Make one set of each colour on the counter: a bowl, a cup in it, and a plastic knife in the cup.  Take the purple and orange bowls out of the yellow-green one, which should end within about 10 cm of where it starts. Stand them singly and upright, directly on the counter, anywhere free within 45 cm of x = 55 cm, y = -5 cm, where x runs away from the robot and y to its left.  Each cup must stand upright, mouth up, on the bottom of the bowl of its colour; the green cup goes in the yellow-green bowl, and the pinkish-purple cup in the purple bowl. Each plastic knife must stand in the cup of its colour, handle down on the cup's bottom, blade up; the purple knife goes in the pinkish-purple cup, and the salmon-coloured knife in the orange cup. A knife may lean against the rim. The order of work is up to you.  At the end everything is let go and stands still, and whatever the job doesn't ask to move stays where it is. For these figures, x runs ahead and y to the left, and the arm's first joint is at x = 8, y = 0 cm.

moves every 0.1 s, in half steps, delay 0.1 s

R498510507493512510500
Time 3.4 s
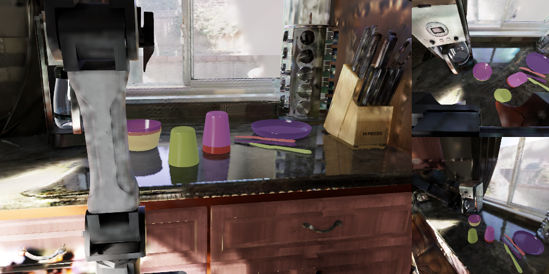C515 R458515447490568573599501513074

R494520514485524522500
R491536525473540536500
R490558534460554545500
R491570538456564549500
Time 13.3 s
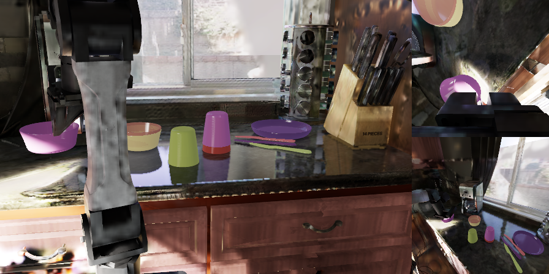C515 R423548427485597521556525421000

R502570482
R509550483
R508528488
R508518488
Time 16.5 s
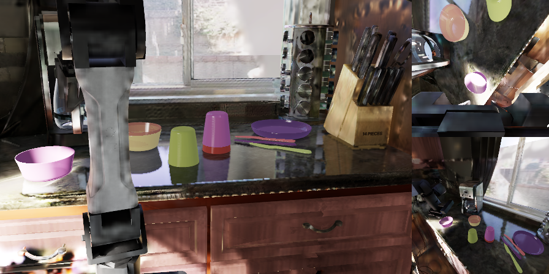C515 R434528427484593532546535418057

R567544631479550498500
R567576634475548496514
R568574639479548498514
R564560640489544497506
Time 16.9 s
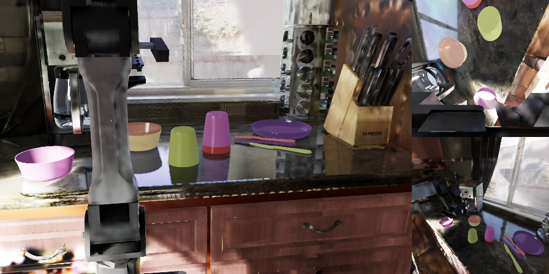C515 R444534446493597524525525406072

R561554637496538498500
R548542614499530499500
R540536591500524500500
R526520558500518500500
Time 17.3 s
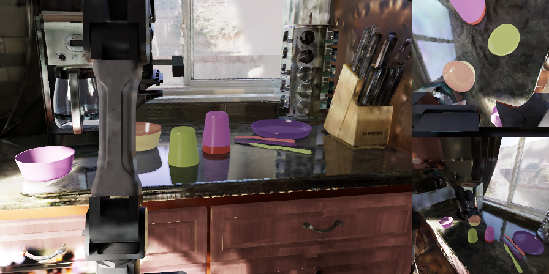C515 R453544465498598520509520403074

R517508536501512501500
R512502525501510501500
R511502520501508501500
R512504519500508500500
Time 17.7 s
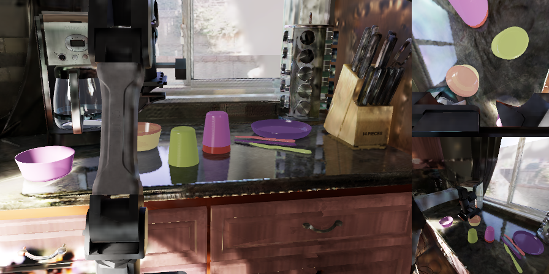C515 R454545468499598520506520402074

R512504519500508500500
R511506515500506500500
R507508507
R503504503
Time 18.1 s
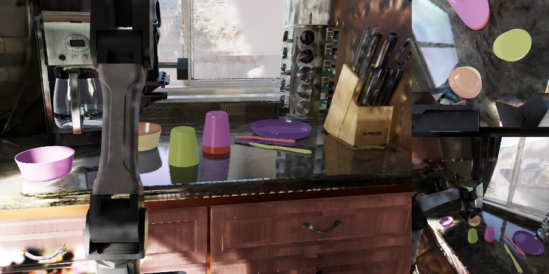C515 R455545470499598521504521402074

hold
hold
hold
hold
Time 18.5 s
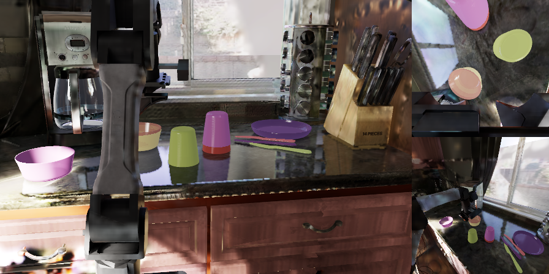C515 R455545471499598521503521402074

hold
R500514503500500500487
R500526508500500500487
R500542508497500500481
R500560500492500500487
R502566496490500501479
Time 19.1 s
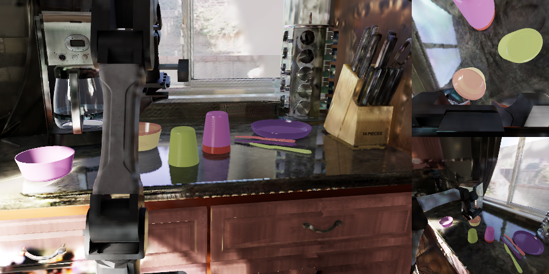C515 R455547474499597525503525403044

R500566494490500501494
R502556490492500500493
R500548489492500500507
R501538486492500500500
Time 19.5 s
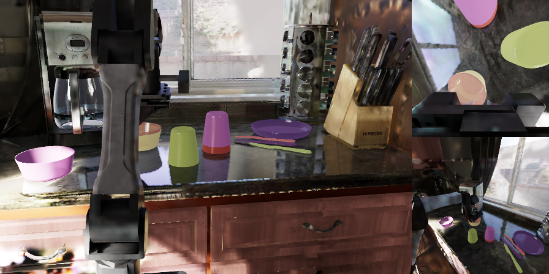C515 R455553475499597524503524403031

R501528486492500500500
R501524486493500501500
R500522489493500501500
R499524487493500501500
R499522487493500501500
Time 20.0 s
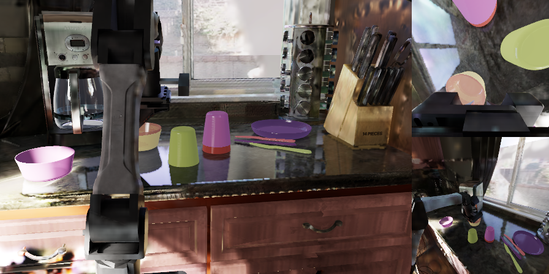C515 R455555475499597524503524403030

R500518489
R500510494
R500504497
hold
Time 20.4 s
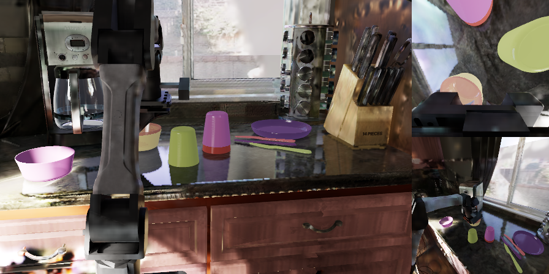C515 R456557474499598521503521402030

hold
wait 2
R500500500501500499495
R500500500501500499495
R499498499500500500492
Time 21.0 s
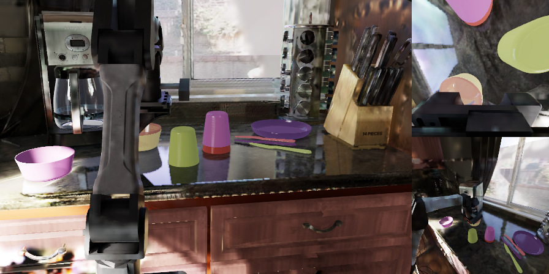C515 R456558474499598521503521402025

R500494500500500500492
R499494501500500500495
R499494501501500499495
R499494501501500499494
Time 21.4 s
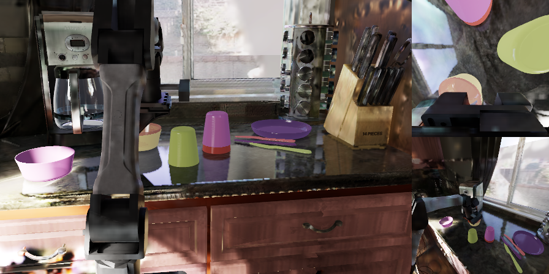C515 R456558473499598521503521402012

R499494501500500500495
R499494501
R497494503
R498494504
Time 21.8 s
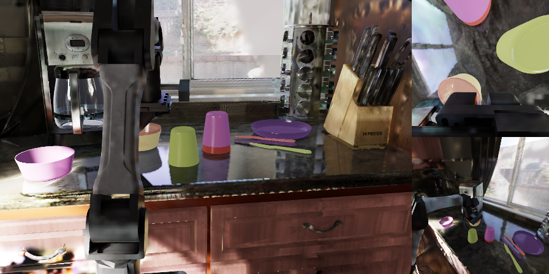C515 R456558473499598520502520402000

R498494504
R498464515508500500500
R498436524514500501500
R498420521514500501500
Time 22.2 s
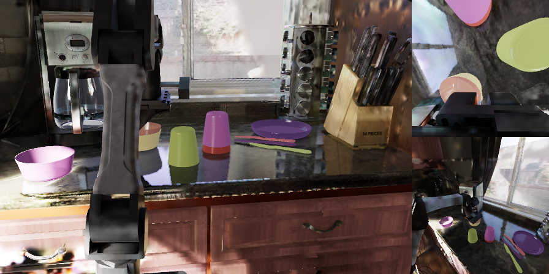C515 R456555474499598521502521402000

R498420510508500500500
R499452496497500500500
R499482490489500500500
R499504493489500500500
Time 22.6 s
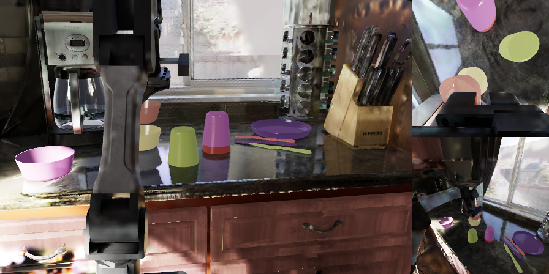C515 R456542474499597524502524403000

R499510501
R498506504
hold
hold
